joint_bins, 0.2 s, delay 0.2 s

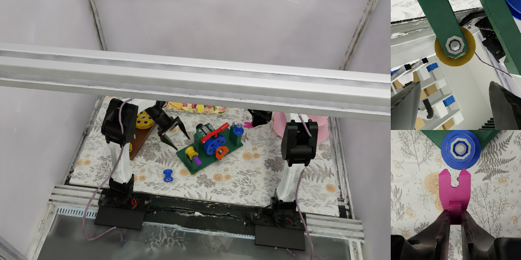R joints 8 101 93 -73 -36 -72, 329 -178 185, 5 60 -80, 99 -10 -2, 10. L joints -14 103 73 -69 47 -42, 227 106 142, -27 -67 -70, 59 -68 43, 60. Camera -585 -59 1262, 62 8 -78, 13 -99 0

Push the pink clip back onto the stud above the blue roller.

128 128 127 128 129 128 0 128 128 128 128 128 128 178
